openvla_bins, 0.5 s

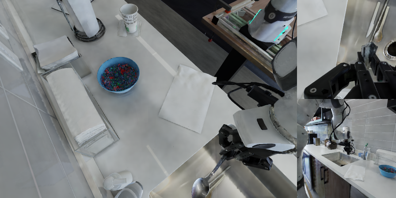R 224 156 426, -14 55 82, 72 62 -30, 17. Camera 739, 0 -45 -90

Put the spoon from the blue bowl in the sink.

155 170 119 124 132 143 0
